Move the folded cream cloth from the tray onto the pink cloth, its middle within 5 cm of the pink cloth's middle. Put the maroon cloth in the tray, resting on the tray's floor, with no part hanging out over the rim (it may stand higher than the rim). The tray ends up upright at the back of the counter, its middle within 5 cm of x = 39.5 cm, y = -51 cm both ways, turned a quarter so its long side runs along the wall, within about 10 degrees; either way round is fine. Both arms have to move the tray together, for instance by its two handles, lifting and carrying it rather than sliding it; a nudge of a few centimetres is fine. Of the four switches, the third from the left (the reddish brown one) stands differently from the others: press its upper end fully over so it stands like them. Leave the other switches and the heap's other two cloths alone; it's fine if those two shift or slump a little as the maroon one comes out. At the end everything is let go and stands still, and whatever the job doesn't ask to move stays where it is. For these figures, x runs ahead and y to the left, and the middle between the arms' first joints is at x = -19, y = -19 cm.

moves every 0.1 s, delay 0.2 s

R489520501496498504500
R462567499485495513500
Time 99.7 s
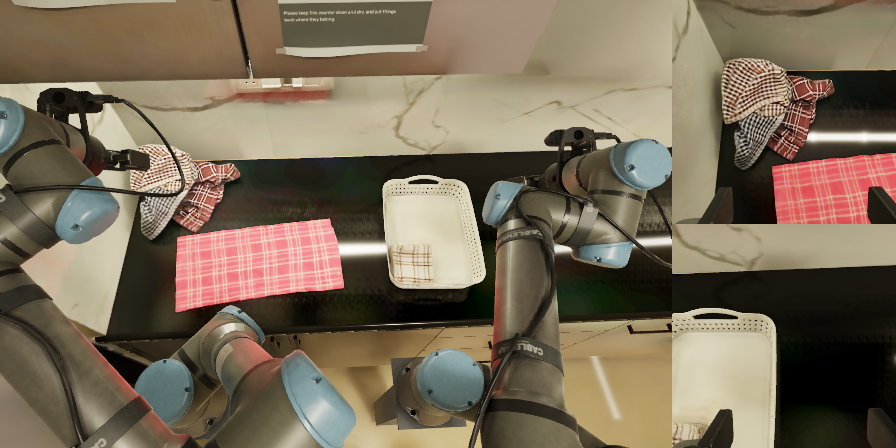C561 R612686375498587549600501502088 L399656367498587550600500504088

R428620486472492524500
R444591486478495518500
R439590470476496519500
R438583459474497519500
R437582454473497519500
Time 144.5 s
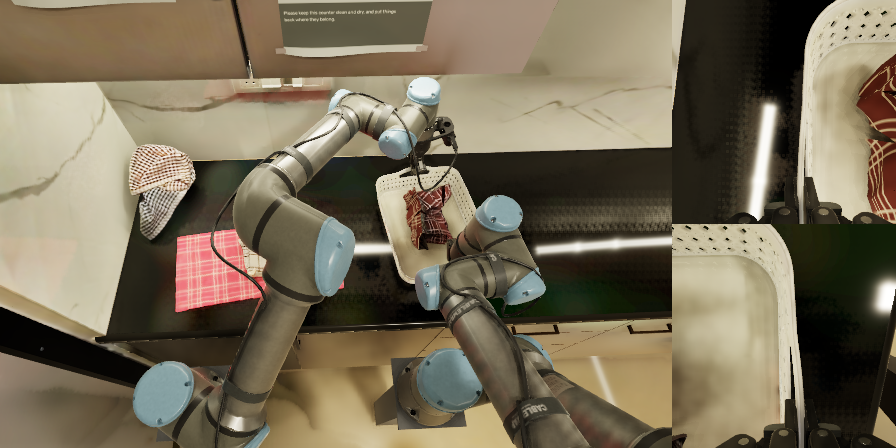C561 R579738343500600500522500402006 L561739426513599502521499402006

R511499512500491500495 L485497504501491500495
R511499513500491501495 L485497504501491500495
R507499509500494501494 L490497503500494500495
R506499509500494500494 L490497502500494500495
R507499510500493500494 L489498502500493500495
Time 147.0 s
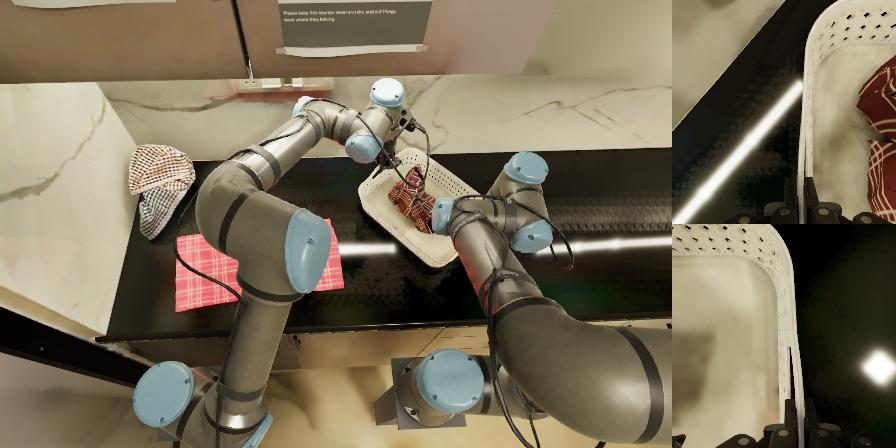C561 R598738369500600500571500430006 L538738429510599509571500430006

R506500516501493500494 L491498499501492500495
R505499515500494500494 L492498499501493500495
R505499515500494500494 L492497498500493500495
R505499516500493500494 L492498498500493500495
R505499516500493500494 L493498497500493500495
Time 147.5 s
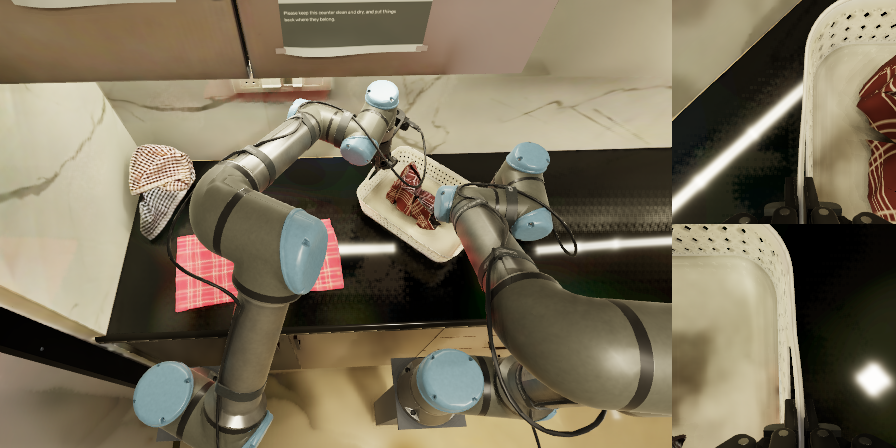C561 R600738375500600500578500438006 L534738429508599511578500438006

R505499516500493500494 L493498498501494500495
R504499515500493500494 L493498498501494500495
R504500516500493500494 L493498498500493500495
R504499517500493500494 L493497498500492500495
R504500516500493501494 L494498497500493500494
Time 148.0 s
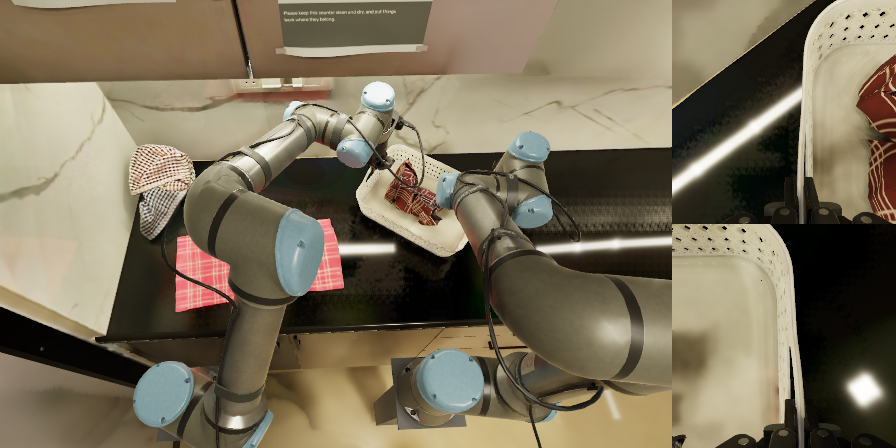C561 R603738382500600500585499447006 L531738428507599512585500447006

R504499516501493501494 L494498497501493500495
R503500516501493500494 L494498497501494500494
R503499517500493500494 L494498497500493500495
R503499517500493500494 L494498497500493500495
R502499517500494500494 L494498497500493500495
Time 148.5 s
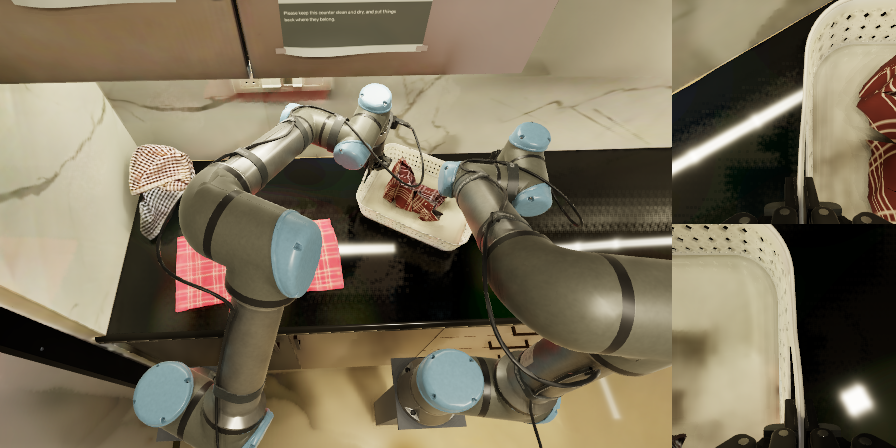C561 R605738389500600500590500457006 L528738427506599512590500456006

R502500517500494500494 L494498497501493500495
R502499518500493500494 L495498497501493500495
R502499517500493500494 L495498497500493500495
R501499511501496500494 L497498498500496500495
R501500511500496500494 L497498497500496500495
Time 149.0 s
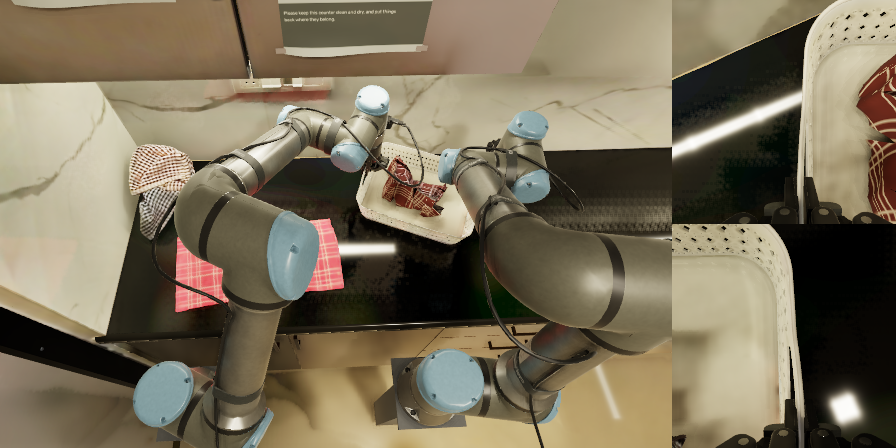C561 R606738396500600500594500467006 L526738425504599513594500467006

R501500513500495500494 L497498497501495500495
R501500517500493500494 L496498496500493500495
R501500517500493500494 L496498497500493500494
R501499512500495500494 L497498497500495500494
R500500512500495500494 L497499498501496500495
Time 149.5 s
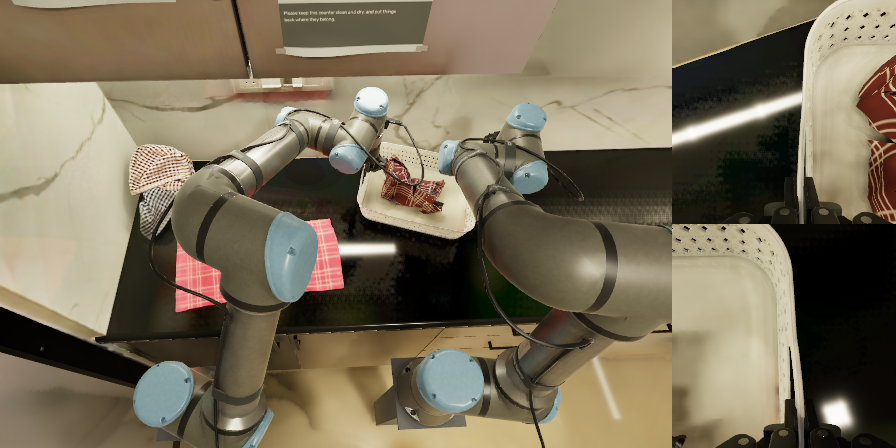C561 R607738402500600500597500475006 L524738424503599513597500475006

R500501513500495500494 L497499498501495500495
R500502517500493500494 L497500497501494500495
R500502517500494500494 L497500496500493500494
R500501512500495500494 L498499497500495500495
R500501512500496500494 L498500497500495500495
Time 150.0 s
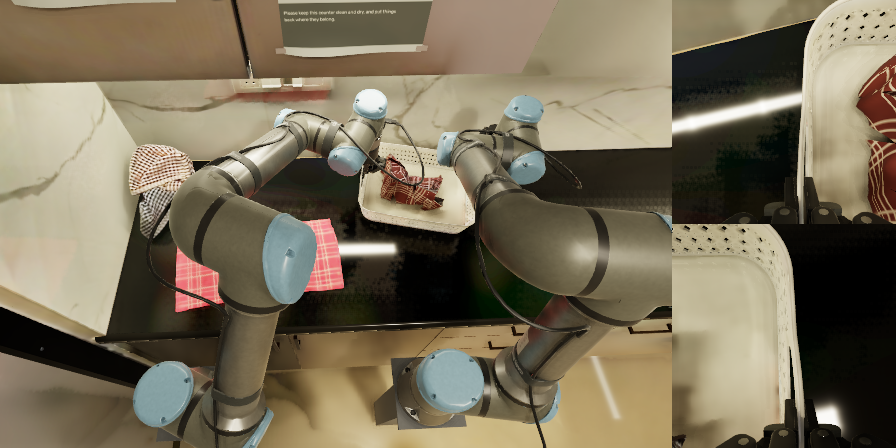C561 R607738408500600500599500484006 L523739423502599513599500484006

R500502513500495500494 L498501497500495500495
R500504516500494500494 L498502496501494500495
R500504516501493500494 L498502496501494500495
R500502512500495500494 L499501497501496500495
R500503513500495500494 L499502498500495500495
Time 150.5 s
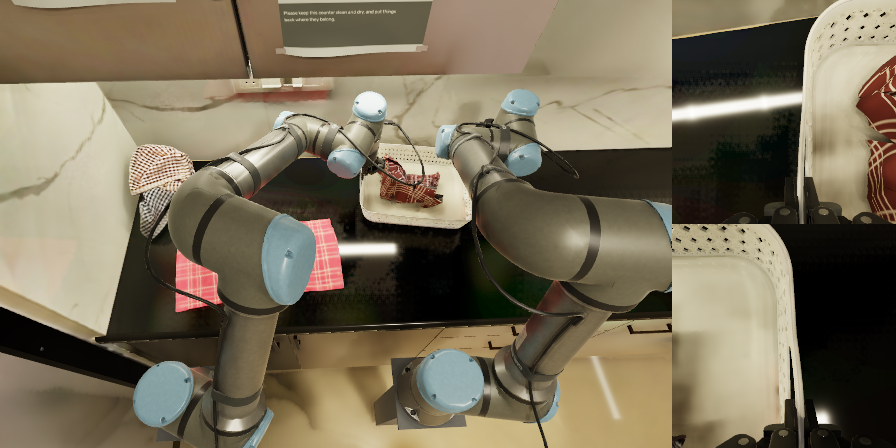C561 R607740414500600500600500492006 L522740422501599514600500492006

R499504514500495500494 L499503497500495500495
R499506516500494500494 L498504496500494500495
R499505516501494500494 L499505496500494501495
R499503513500495500494 L499504496500495501495
R499505508 L499506498
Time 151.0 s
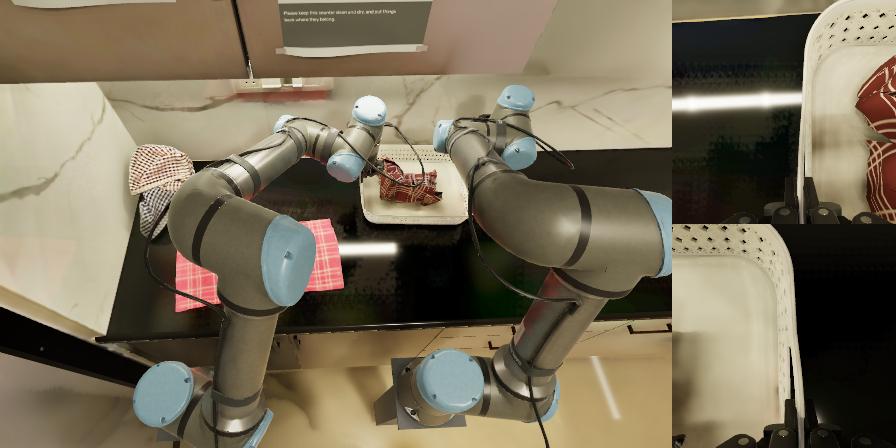C561 R607742420500600500600500501006 L522742421500599514600500501006

R500507503 L499508499
R500508501 L500508500
R500507500 L500507499
R500505500 L500505499
R500503500 L500504499
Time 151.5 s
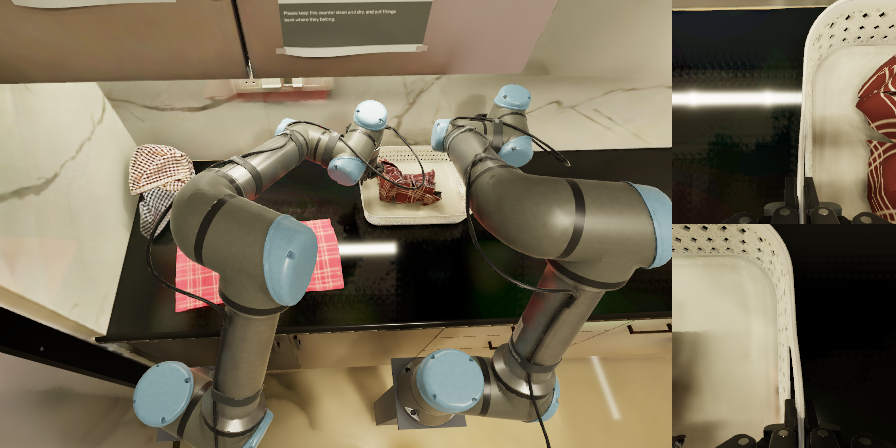C561 R607744422500600500600500504006 L522744420499599514600500503006

R500501500500500500540 L500502499500500500540
R500501500500500500540 L500501499500500500540
R500500500500500500540 L500500499500500500540
R500500500500500500533 L500499499500500500531
R500492500500500500521 L500492500500500500519
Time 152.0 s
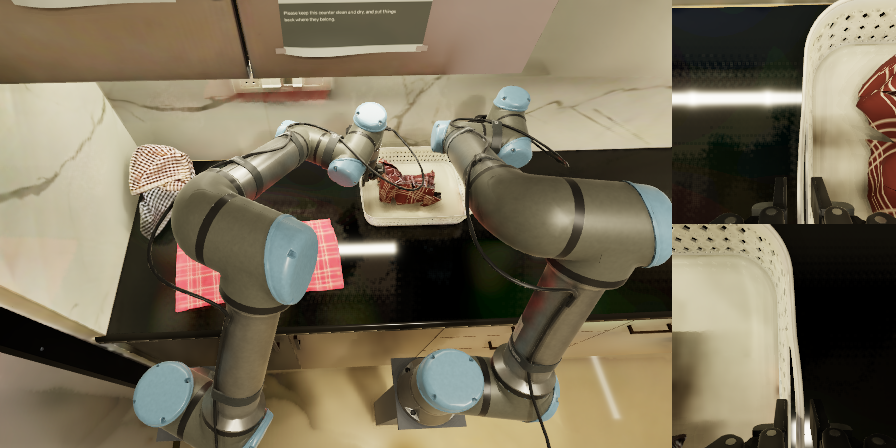C561 R607745422500600500600500504030 L521745420499599514600500503031

R500485500500500500509 L500485500500500500507
R500468501 L500469500
R500458502 L500457500
R500447502501500500538 L500447501501500500460
R500445501501500500538 L500445501501500500460
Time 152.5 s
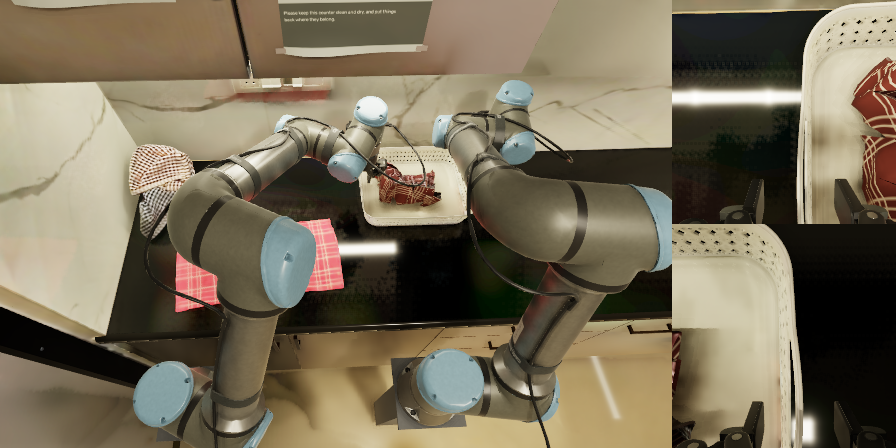C561 R607736422500600499600500504050 L521736420499599513600500503050

R500450501501500500537 L500451501501500500460
R500459501501500500525 L501459500500500500468
R500477501500500500514 L501477500500500500482
R500489500 L500489500500500500493
R500498500
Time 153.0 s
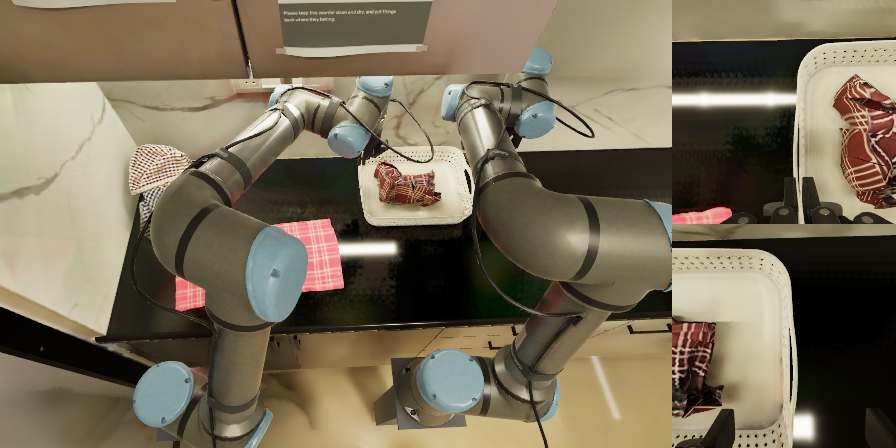C561 R607717422500600500600500504088 L521717420499599514600500504001

hold
hold
L499498502501500499500
L495496507504501499500
L490493516507501498500
L483488524511501498500
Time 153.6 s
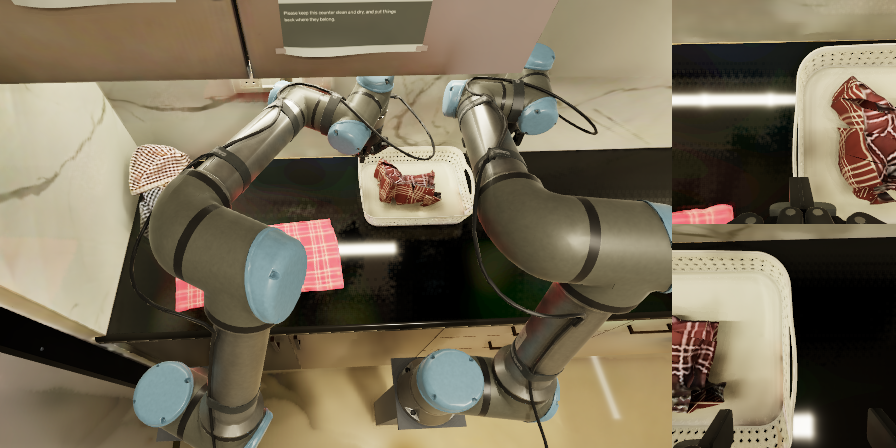C561 R607717422500600499600500504088 L521716421500599515600499503000

L477484530515501498500
L471479532518501498500
L466475533520501498500
L461470533521500499500
L458466530523500500500
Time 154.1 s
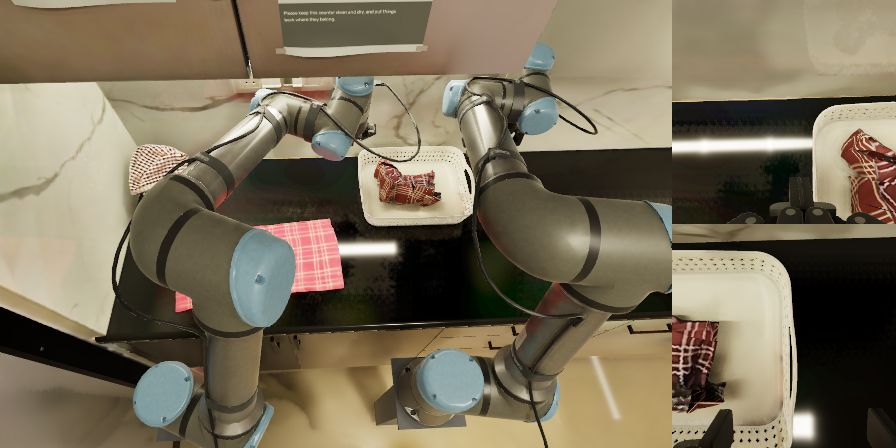C561 R607717422500600499600500504088 L511709434504592538600495501000

L455462526523499501500
L453460521523499502500
L452459516523498503500
L454460509522498503500
L457463504519498503500
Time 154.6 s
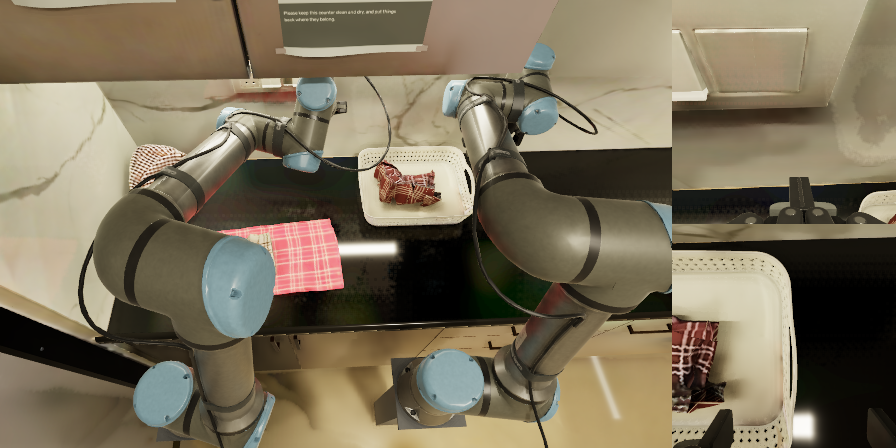C561 R607717422500600499600500504088 L491692446503572569600496500000

L462467500516498503500
L468472498514497503500
L476478497511497503500
L485487498507498502500
L493494499
